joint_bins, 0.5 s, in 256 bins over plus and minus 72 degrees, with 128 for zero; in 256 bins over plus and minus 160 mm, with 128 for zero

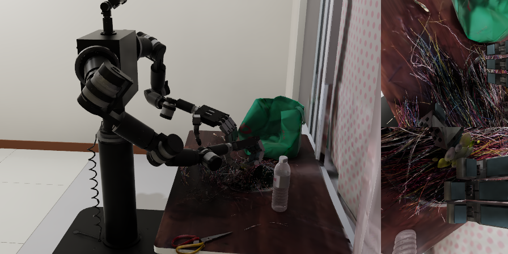R joints 140 -86 -150 -30 49 -13 -38, 544 46 44, 26 -33 -91, -96 -15 -22, 0, tips -113 -75 122, -87 -81 99, -55 -89 106, -34 -107 99. L joints -64 -55 -67 123 -128 33 -57, 357 215 106, -13 15 -98, 97 22 -9, 114, tips -110 42 144, -160 174 128, -136 196 128, -107 213 121. Camera 463 -1776 913, -9 93 -34, 99 10 0

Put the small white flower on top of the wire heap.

135 122 119 138 128 131 140 66 127 133 133 118 113 148 111 103 145 112 103 145 128 128 128 128 128 128 128 254 128 128 128 128 128 128 128 128 128 128 128 128
